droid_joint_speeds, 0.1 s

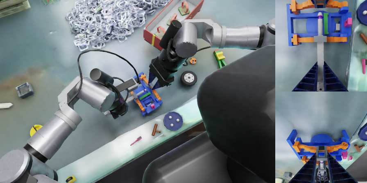R joints -59 -50 61 -94 -83 62 45, 363 -65 85, -1 35 -94, -100 -8 -1, 26. L joints -58 53 -62 -102 74 63 115, 352 78 80, 3 -36 -93, -100 -8 0, 14. Camera 92 151 918, 31 -17 -94, -48 -88 0

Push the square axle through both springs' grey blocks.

[0.00, 0.00, 0.00, 0.00, 0.00, 0.00, 0.00, 1.00, -0.01, -0.02, 0.00, 0.01, 0.00, 0.00, -0.01, 1.00]
